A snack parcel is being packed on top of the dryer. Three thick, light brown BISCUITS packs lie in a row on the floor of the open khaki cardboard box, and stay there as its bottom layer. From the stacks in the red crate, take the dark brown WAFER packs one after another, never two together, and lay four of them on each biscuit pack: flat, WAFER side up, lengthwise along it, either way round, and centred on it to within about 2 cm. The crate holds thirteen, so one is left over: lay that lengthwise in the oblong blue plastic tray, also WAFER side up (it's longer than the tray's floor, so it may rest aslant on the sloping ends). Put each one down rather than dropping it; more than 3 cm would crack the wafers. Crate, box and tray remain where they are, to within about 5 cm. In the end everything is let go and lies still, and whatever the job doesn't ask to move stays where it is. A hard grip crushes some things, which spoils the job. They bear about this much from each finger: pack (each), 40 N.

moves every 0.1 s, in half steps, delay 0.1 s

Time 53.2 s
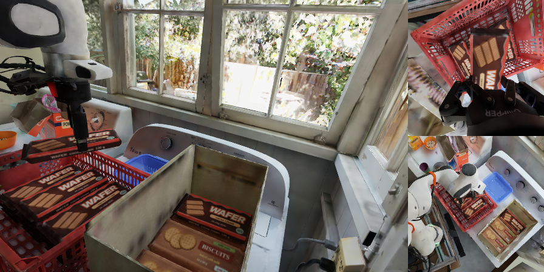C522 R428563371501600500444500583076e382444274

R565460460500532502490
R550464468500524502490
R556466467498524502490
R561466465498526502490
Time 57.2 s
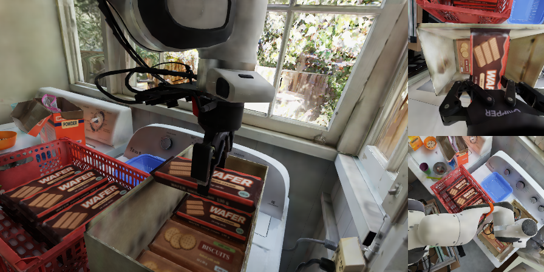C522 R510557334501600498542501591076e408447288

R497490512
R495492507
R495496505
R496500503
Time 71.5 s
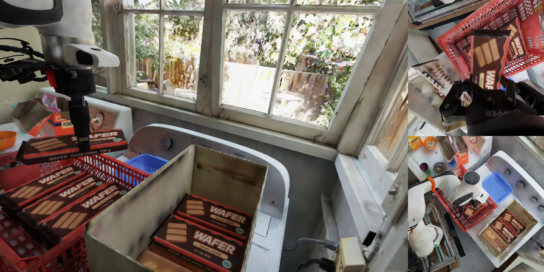C522 R438555358502600497450503587075e376446266

R552462456496528500490
R565460448496532500490
R550464458496524501490
R554466456496524501490
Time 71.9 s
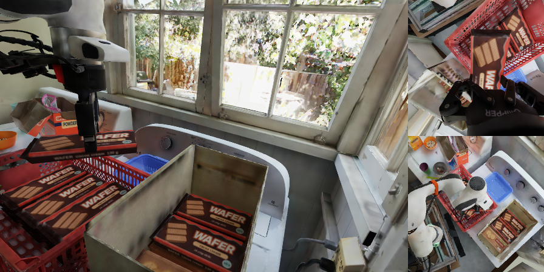C522 R447552352502600496463505593075e375446266

R556470454496528501490
R567470448496532501490
R551476460496524501490
R555480460496524501490
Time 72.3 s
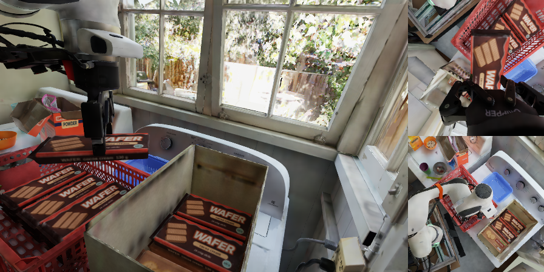C522 R456550345502600495477505597075e374446266

R559484459496528503490
R570484452496532503490
R555486462496524503490
R559488461496524503490
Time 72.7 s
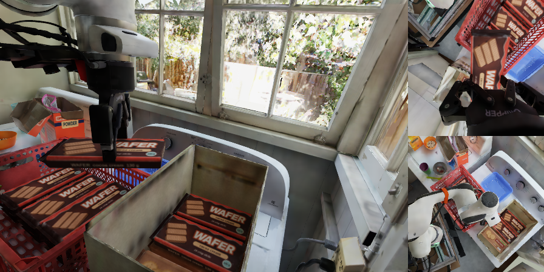C522 R465549339502600495491506599075e376445268

R561490459494526503490
R570490454494532503490
R555490464495524505490
R559490463495524505490
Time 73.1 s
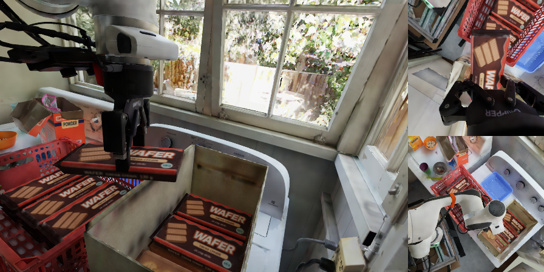C522 R474549332502600493505507600075e379445271

R563492461495528505490
R572492454495532505490
R555492464495524505490
R559496463495524505490
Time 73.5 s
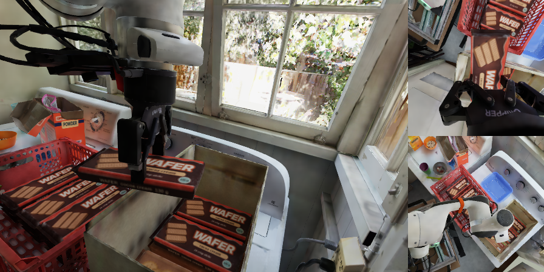C522 R483549326500600492520507598075e384444274

R561498463495526505490
R565500460495526505490
R556498467495522505490
R548502472495516505490
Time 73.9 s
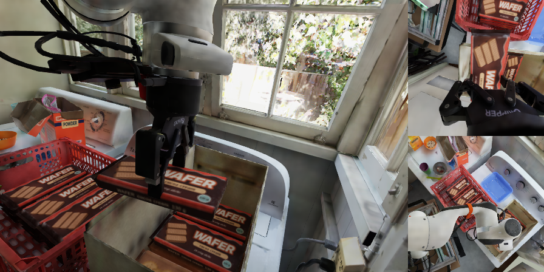C522 R492550319498600492532508594075e390444277

R539504479498510504490
R532506482498508504490
R530504486498506504490
R528502489
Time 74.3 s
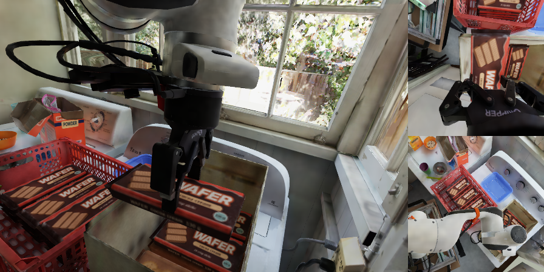C522 R498552315497599491538510592075e395444279

R521504494
R514506498
R512510501
R510510501
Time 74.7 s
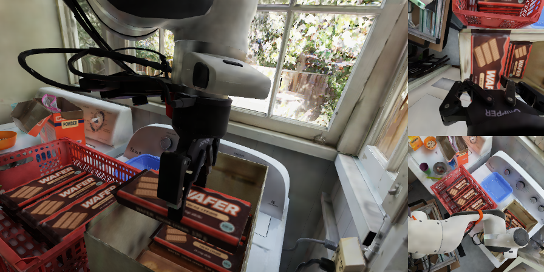C522 R500554314496599490540511591075e398445280

R510510501
R508504501
R506500501
R504496502
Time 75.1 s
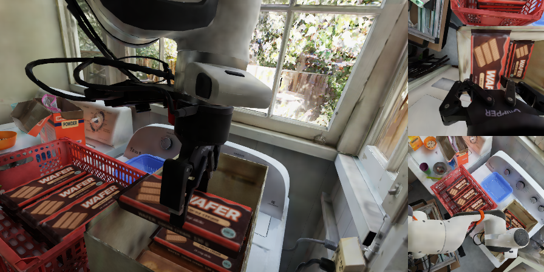C522 R501556314495599490540511591075e399445281

R504494502
R504492502
R504492502
R504494502
R504494502
R502496502
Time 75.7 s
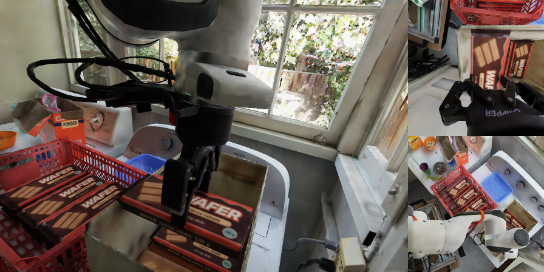C522 R501556314496599490540511591075e399445281

hold
hold
hold
hold
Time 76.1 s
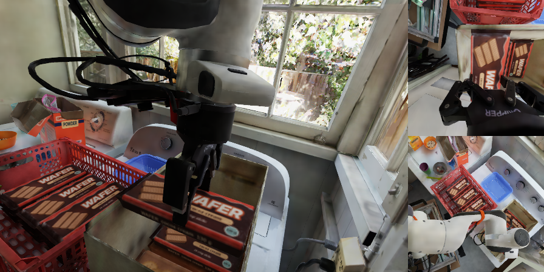C522 R501556314496599490540511591075e399445281

hold
hold
hold
hold
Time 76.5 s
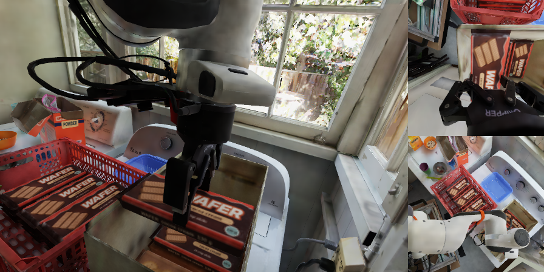C522 R502556314496599490539511591075e399445281

R494504503
R491508505
R493522505
R496536503
R500564504
R503586504
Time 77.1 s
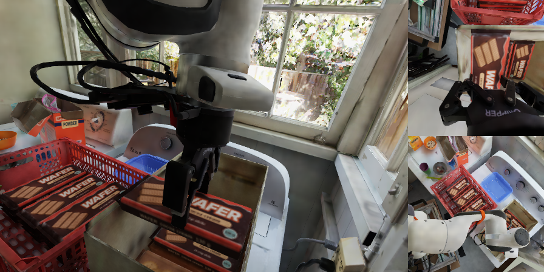C522 R501558314495599489538512592075e401445282

R505584505
R503590504
R503592504
R501590504504504497490
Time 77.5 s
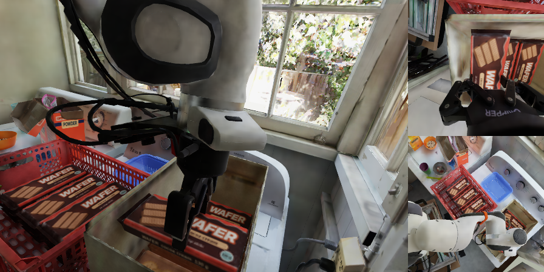C522 R502570314494599488538513592075e407447285

R500596500504504497490
R498598498
R497594496
R493594493
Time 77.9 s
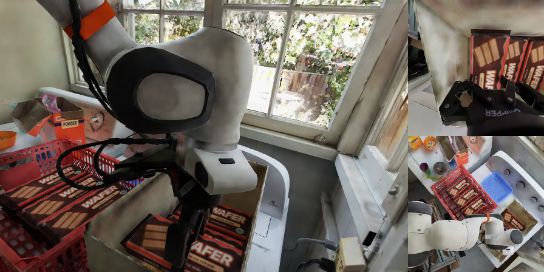C522 R502583314495599489538512592075e414449289

R491594491
R491580493
R491566493
R493544495
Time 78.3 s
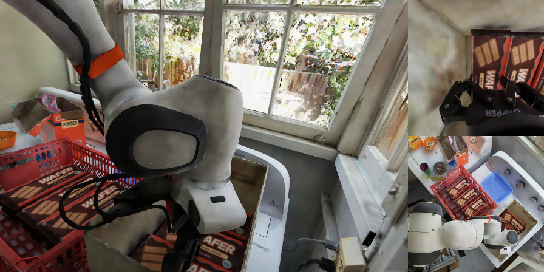C522 R501597314494599489538512592075e421453292

R494528497
R494514497
R494508497
R494508497
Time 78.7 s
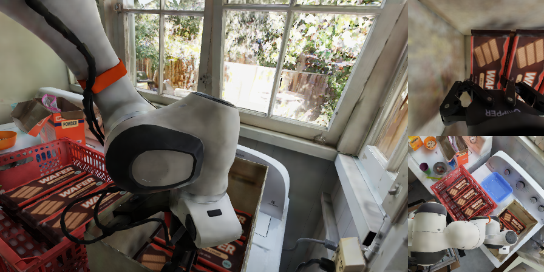C522 R501601313494599489538512592075e424454293

R494508497
R494508497
R494510497
R494508497502502496514
R495506495500502498513
R493484495500502498513
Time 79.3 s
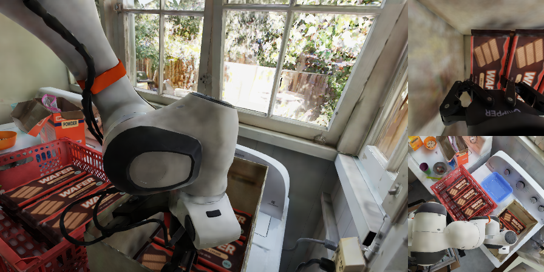C522 R501601314495599490539511592078e423454293

R494460497500502500507
R497416506500496498500
R495376511500490500500
R484344516500476500500
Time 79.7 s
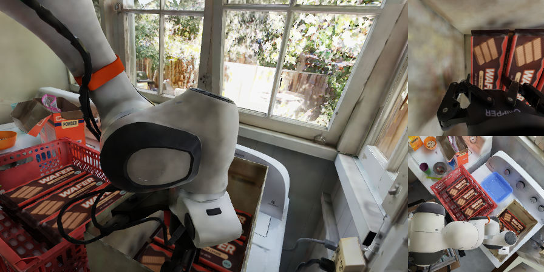C522 R501598313496599491539510592088e421453292

R476326515502462500500
R459328519502452498500
R445336521500446498500
R423354533500444500500
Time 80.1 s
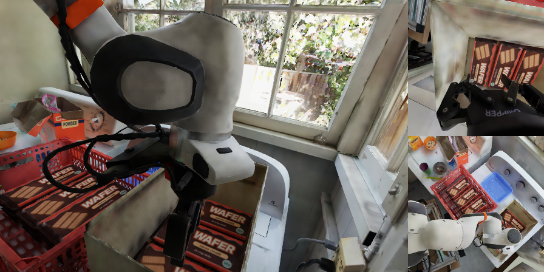C522 R500575317498600493522507597088e407447286

R406372543500442500500
R400402544498448500500
R400428544498454500500
R405446539498458500500
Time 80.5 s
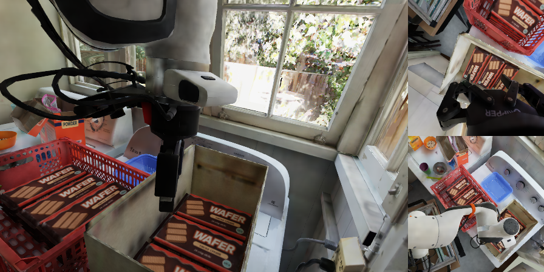C522 R490557325500600495496505600088e392444279

R407464539498460500500
R406474541500462500500
R406480543500462500500
R404486545502462500500
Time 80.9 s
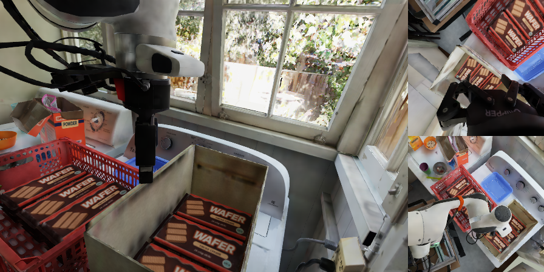C522 R478553333501600495476505597088e384444274

R404492547502462500500
R404496547502462502500
R406508547502462502500
R410516545502464502500
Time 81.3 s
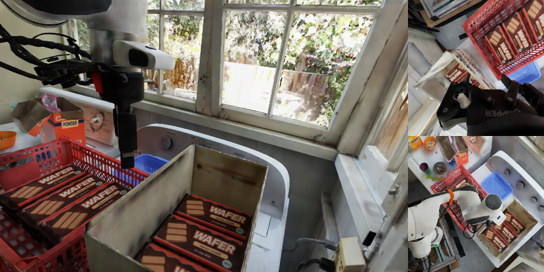C522 R466553342502600496457504590088e380445271

R414522546502464500500
R422536545504464500500
R426546543504462499500
R431556540504462500500
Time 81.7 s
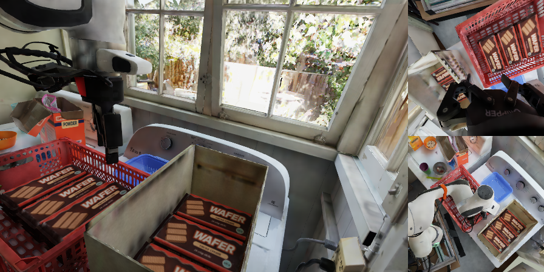C522 R454557349501600496441503581088e379445269

R441568535504462500500
R450578532504462500500
R458584529504464502500
R467592524502466502500
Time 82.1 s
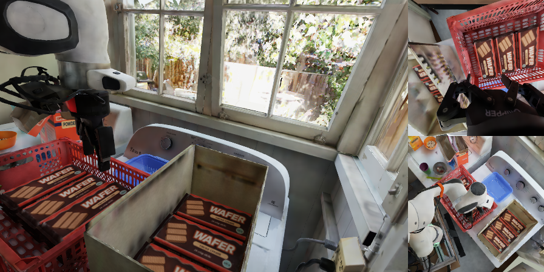C522 R445567354501600498427502568088e381445271

R474594519502468502500
R480592518502470502500
R484572514502476502500
R489562511502484502500
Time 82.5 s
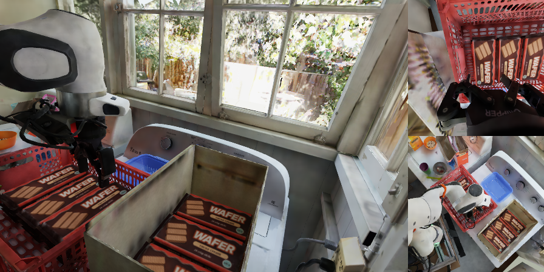C522 R441580356501600499417501556088e387444278

R493552509502490502500
R495546507502494500500
R495540507
R495534505
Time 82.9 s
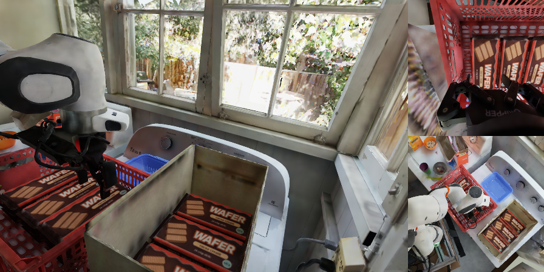C522 R441589357500600500414500552088e392445285

R495522505
R495516505
R497514506
R497516506
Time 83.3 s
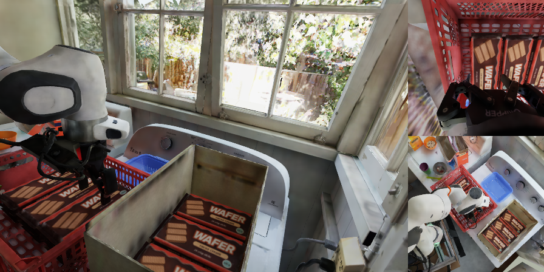C522 R441593357500600500414500552088e395445289

R497518506
R496520503
R496514503
R496508503
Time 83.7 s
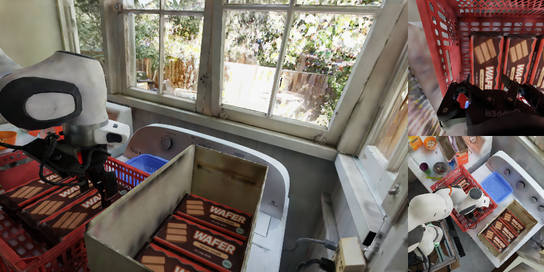C522 R441595357500600500414500552088e396446291

R498502504
R498498504
R498498504
hold
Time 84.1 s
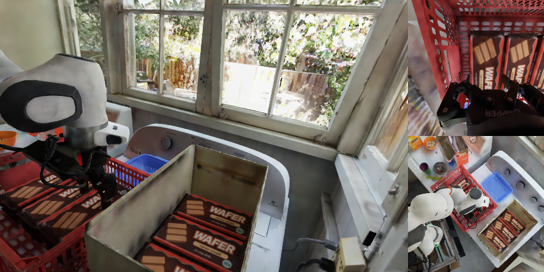C522 R440596358500600500414500551088e397446292

hold
R502498498
R502498496
R502498496
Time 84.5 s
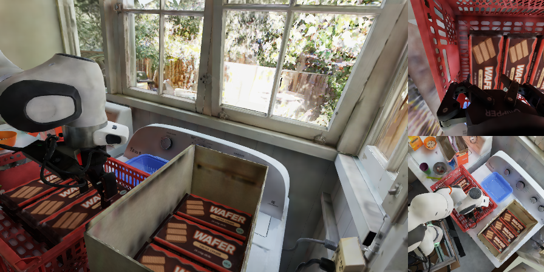C522 R440596358500600500414500551088e397446292

hold
hold
hold
hold
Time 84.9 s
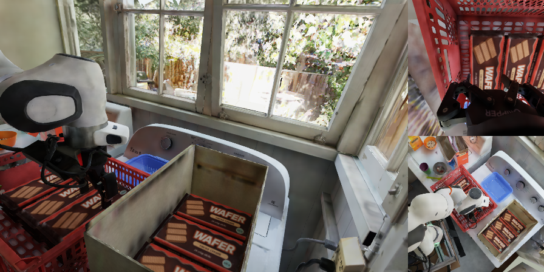C522 R440596358500600500414500550088e397446292

R500504500500498500500
R500510500500496500500
R500518502
R500526502
R500528500
R502530500
R502526500
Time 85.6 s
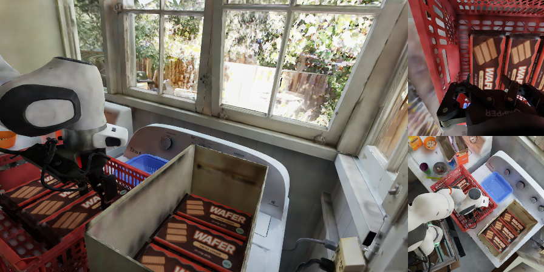C522 R440598358501600500413500550088e398446293

R502520502
R502516502
R502512502
R504510502
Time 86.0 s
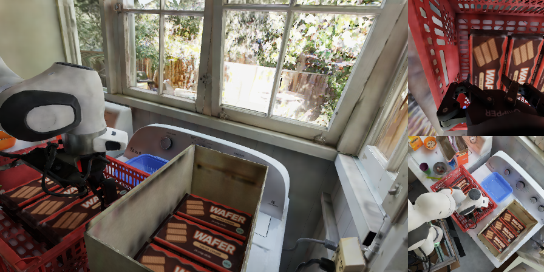C522 R440600357500600500413500550088e399447295

R504510502
R504510502
R504510502
R504508502498498502460
R504504502498498502460
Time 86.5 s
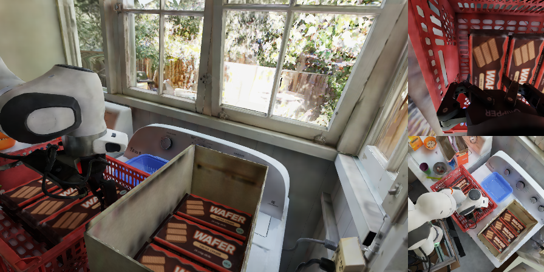C522 R440601357500600500413500549086e400447295

R503482504500500500460
R504462502500500500460
R504420502500502500460
R502382498500504502460
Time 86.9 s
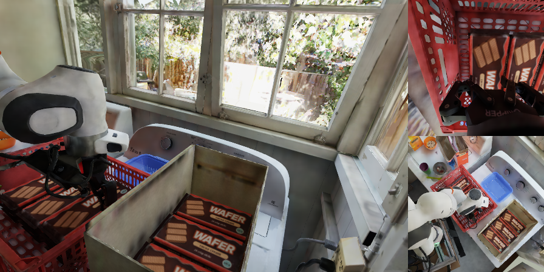C522 R440600358500600500413500549076e399447295

R506350497500518500490
R507334493502532500490
R511336491502546500490
R516346488502556500490
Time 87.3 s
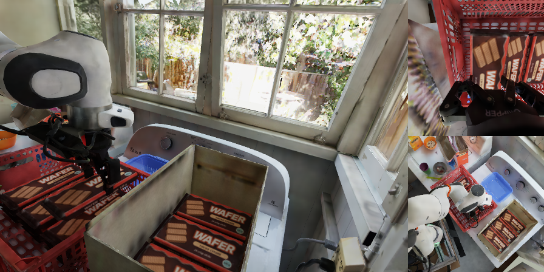C522 R443583359500600499416501555076e392445284

R530360488502560502490
R540372489502562502490
R554386490502562502490
R565396494500562504490
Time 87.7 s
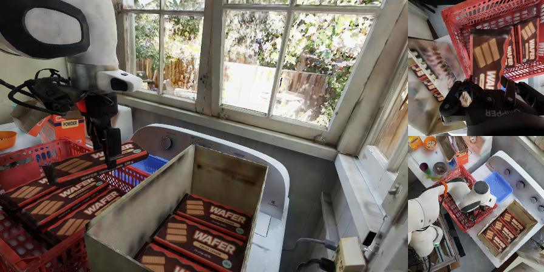C522 R450564358502600500434501575076e384444274

R571416495500560504490
R577432497500556504490
R564452500499546506490
R568468502499544506490
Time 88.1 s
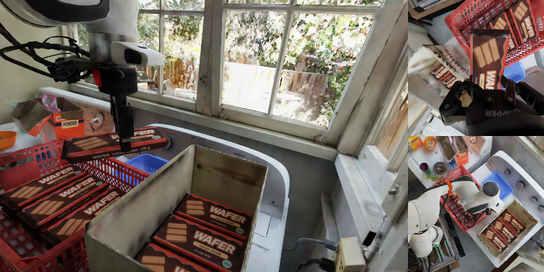C522 R462552357502600501456500590076e383444274

R572476503497546506490
R566480504497542506490
R572484505497544506490
R580488504497546506490
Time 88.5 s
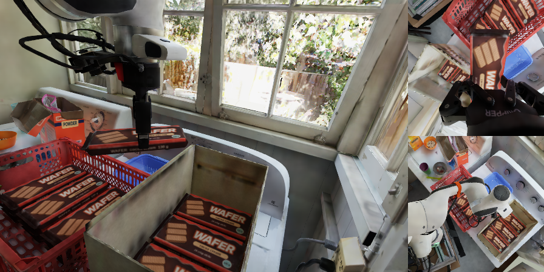C522 R473549356502600501474500597076e388444278

R572490505497542506490
R576494503497542506490
R580494506498544504490
R572494507498540504490
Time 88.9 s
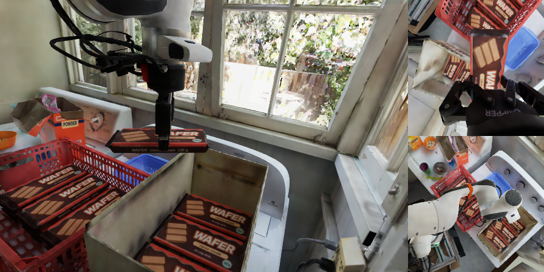C522 R485548355502600501493499600076e395445283

R576496505498542504490
R580498506497544506490
R572496505497540506490
R578500506499542506490
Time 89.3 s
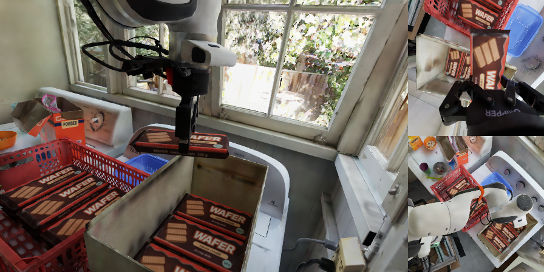C522 R498549355502600500512499599076e403446288

R578502508499542506490
R573504509499540506490
R547502512499530506490
R537506515501522506490
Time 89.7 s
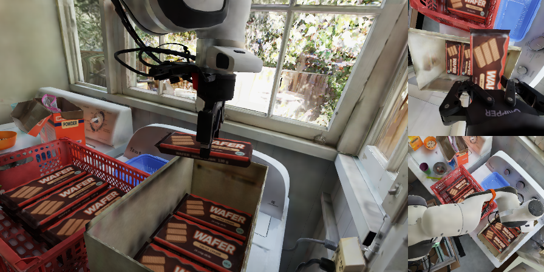C522 R510550354502600499529500596076e410449293

R528506516501518506490
R525506513501516506490
R523504513503514506490
R517504512503512506490
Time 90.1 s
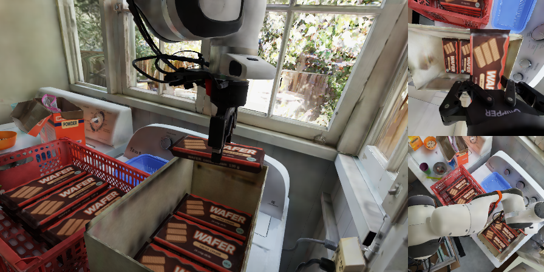C522 R516552354503600499535500594076e415451296

R506504513503510506490
R498506514503508506490
R494508515503508506490
R492510515503508506490
